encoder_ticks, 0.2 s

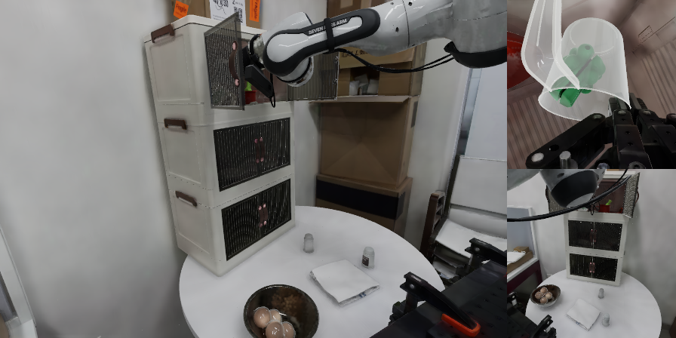R joints -44 65 73 -89 -49 173 9, 840 193 661, 71 59 -37, -46 80 38, 6. Camera 22 472 612, 86 -43 -29, -46 -88 -5
1551,2789,2878,1030,1492,4014,2151,6

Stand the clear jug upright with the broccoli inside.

1534,2818,2920,1029,1456,3962,2014,0
